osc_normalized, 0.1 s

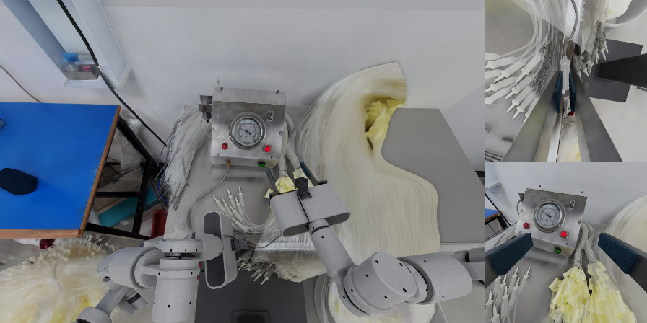R 569 -82 196, 90 22 -38, 25 -97 1, 94. L 370 63 56, 4 -26 -97, -99 -16 0, 8. Base. Camera 344 41 715, 44 1 -90, 1 -100 0

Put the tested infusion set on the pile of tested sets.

[0.000, 0.000, 0.000, 0.000, 0.000, 0.000, -1.00, -0.019, -0.008, 0.017, -0.005, 0.001, 0.003, 0.92, 0.000, 0.000, 0.000]
